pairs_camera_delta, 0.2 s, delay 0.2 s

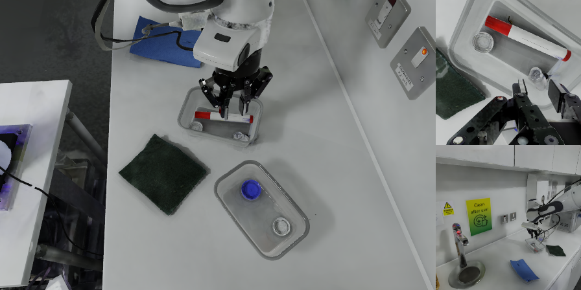R 32 -68 560, -1 58 81, 96 -23 18, 33. Camera 555, 0 -46 -89

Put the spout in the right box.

position x=+4 y=+11 z=+18 rotation rx=+0.8 ry=-1.2 rz=-5.4 grip=+1
